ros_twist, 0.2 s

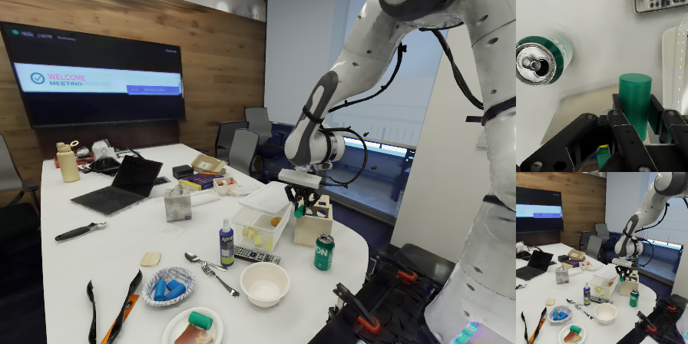R 505 -116 188, 2 0 -100, 94 33 2, 28. Camera 43 505 609, 71 -62 -34, -65 -76 3

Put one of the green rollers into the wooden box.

twist: {linear: {x: 0.016, y: -0.133, z: 0.016}, angular: {x: 0.00, y: 0.00, z: 0.00}}
gripper: {position: 0.000}
